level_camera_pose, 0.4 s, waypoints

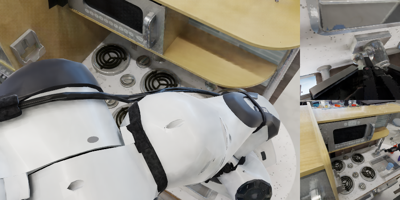R 202 835 389, 3 72 69, -88 -31 36, 0. Camera 911, 0 86 51, 100 0 0
R551709347503572569412469536000

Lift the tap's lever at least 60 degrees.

R550709347502573568413468537000
